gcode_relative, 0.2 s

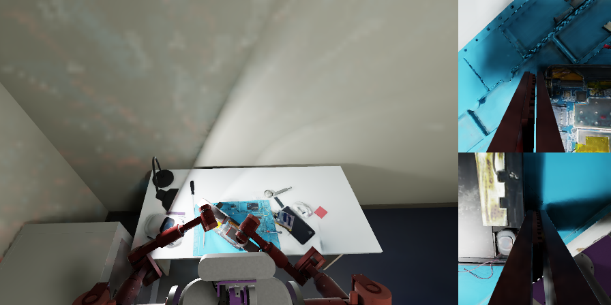R 343 -72 24, 23 -10 -97, -62 -79 -6, 0. L 526 57 32, 40 -19 -90, -61 -79 -10, 0. Camera -59 23 1159, 68 -3 -73, -3 -100 1

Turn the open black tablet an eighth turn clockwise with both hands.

T1 G91 G1 X-6.1 Y5.8 Z-0.3 A-0.2 B0.1 C-5.0 S0.0
T2 G91 G1 X4.2 Y-10.2 Z0.2 A-0.1 B-0.3 C-4.8 S0.0
